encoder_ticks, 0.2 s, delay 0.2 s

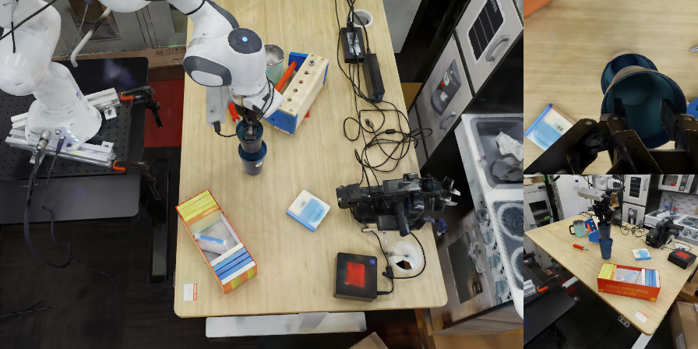R joints -8 10 -6 -130 2 141 -17, 518 -131 218, 0 0 -100, 0 100 0, 40. Camera 508 -780 1244, 3 45 -89, 100 -6 0
1957,2162,1978,564,2067,3658,1853,40

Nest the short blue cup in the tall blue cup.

1951,2249,1986,567,2088,3741,1839,71
